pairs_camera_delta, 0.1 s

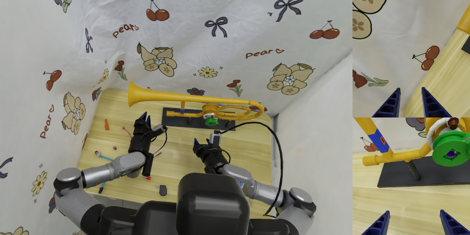R 118 104 1172, -24 -53 81, 94 7 33, 60. L -139 -12 1220, 15 -75 65, 42 64 64, 27. Camera 1292, 1 -41 -91

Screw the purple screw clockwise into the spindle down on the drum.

R: position x=-19 y=+13 z=-14 rotation rx=-1.1 ry=-0.4 rz=-9.2 grip=-1 | L: position x=-26 y=+2 z=+11 rotation rx=-4.2 ry=+0.9 rz=-8.1 grip=+11
